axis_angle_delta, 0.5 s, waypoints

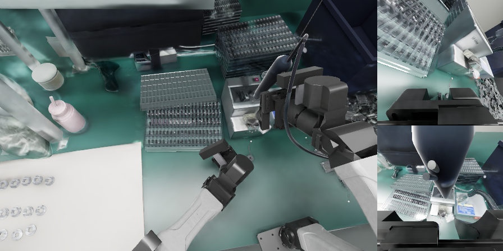R 335 -330 246, 77 -6 -64, -9 -100 -2, 74. L 284 -258 26, 62 -52 -59, -6 -78 62, 11. Camera 150 -13 788, 39 -14 -91, -35 -94 0

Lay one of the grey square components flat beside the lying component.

right position: 0.0 0.0 0.0
left position: 0.7 3.8 8.1; rotation: 0.91 -0.26 -0.33 2.0; gripper: 1.1
